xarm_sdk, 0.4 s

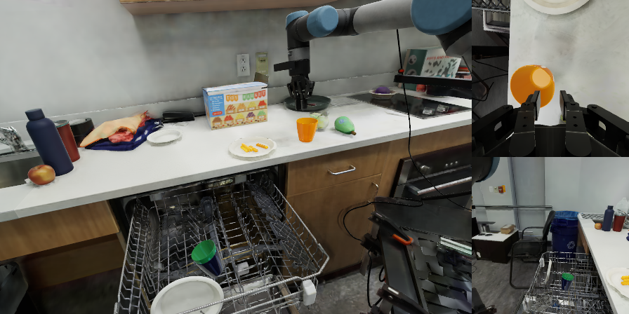R 587 -428 132, -12 11 -99, 73 -66 -16, 26. Camera 444 457 366, 39 -80 -45, -91 -41 -7
arm.set_servo_cartesian([587.2, -427.8, 131.5, -170.6, 0.0, 47.8])
arm.set_gripper_position(259)

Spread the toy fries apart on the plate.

arm.set_servo_cartesian([599.7, -418.1, 128.6, -171.6, -0.7, 53.9])
arm.set_gripper_position(257)
